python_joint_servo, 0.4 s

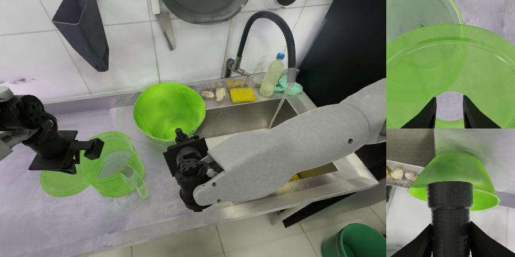R joints -76 -34 99 131 71 3 95, 460 7 201, 78 -2 -62, -11 98 -18, 37. L joints 84 74 -92 -119 -2 35 83, 458 303 192, -1 0 -100, -98 19 0, 28. Torso joints -246. Base. Head -12 52. Camera 172 47 652, 60 -13 -79, -20 -98 1
right.servo_j([-1.319, -0.593, 1.727, 2.282, 1.243, 0.054, 1.660])
right.gripper.move(0.037)
left.servo_j([1.465, 1.295, -1.607, -2.085, -0.027, 0.602, 1.444])
left.gripper.move(0.028)
torso.move(-0.246)
base.move(0.000, 0.000, 0.000)
head.move(-0.211, 0.907)

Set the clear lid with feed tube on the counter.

right.servo_j([-1.280, -0.592, 1.692, 2.282, 1.266, 0.087, 1.671])
right.gripper.move(0.033)
left.servo_j([1.459, 1.438, -1.612, -2.148, -0.029, 0.522, 1.431])
left.gripper.move(0.048)
head.move(-0.212, 0.907)
